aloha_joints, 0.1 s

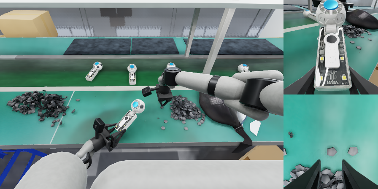R joints -48 13 -63 -68 -24 37 -68, 558 -54 47, 0 -1 -100, 99 11 0, 31. L joints 44 41 11 -123 27 -11 -44, 391 153 61, 66 -74 -11, -73 -67 11, 45. Torso joints 601. Base. Camera 61 60 615, 70 0 -72, 0 -100 1
[0.774, 0.720, 0.184, -2.144, 0.471, -0.199, -0.773, 0.50, -0.839, 0.223, -1.102, -1.181, -0.412, 0.645, -1.185, 0.35, 0.601, 0.000, 0.000, 0.000]

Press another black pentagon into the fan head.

[0.782, 0.727, 0.194, -2.163, 0.482, -0.185, -0.764, 0.00, -0.838, 0.223, -1.102, -1.181, -0.412, 0.645, -1.185, 0.37, 0.601, 0.000, 0.000, -0.001]
